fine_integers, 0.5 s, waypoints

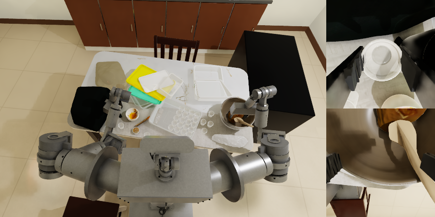R 416 -527 171, 0 0 -100, 0 -100 0, 96. L 511 392 89, 11 25 -96, 91 -42 0, 40. Camera -197 24 1382, 48 -1 -87, 1 -100 2
41648,-52713,17060,31372,-59,27,9600,51089,39233,8858,-25028,-16010,-3442,4006

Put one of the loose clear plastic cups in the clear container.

41648,-52712,17060,31371,-59,27,9600,49634,29018,11734,-28796,-9379,-3997,3797
